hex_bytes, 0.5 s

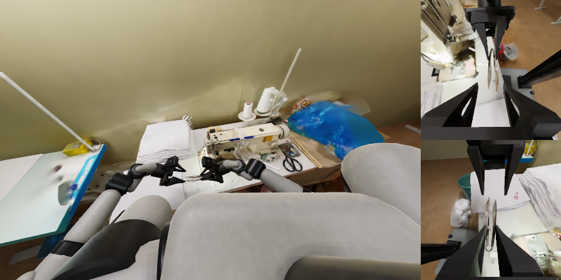R -49 534 251, -83 54 -10, -11 1 99, 18. L -138 517 248, 79 61 6, 7 2 -100, 49. Base. Camera 669, -1 74 68, 100 2 0

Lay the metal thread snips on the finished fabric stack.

82381D7FF7FE7FC7C7FFF7E882490A7E87FB7F1733800800800
